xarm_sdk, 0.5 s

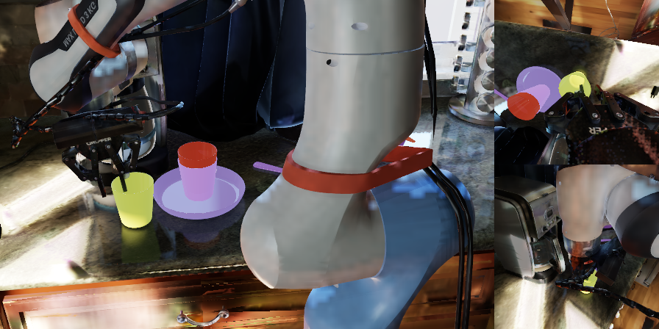R 417 324 83, 2 -13 -99, -17 98 -13, 34. Camera -485 170 639, 86 -9 -50, -10 -100 0
arm.set_servo_cartesian([417.0, 324.0, 83.4, -172.7, 0.0, -170.2])
arm.set_gripper_position(328)

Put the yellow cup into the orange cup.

arm.set_servo_cartesian([416.9, 323.0, 85.4, -172.6, 0.1, -170.2])
arm.set_gripper_position(300)
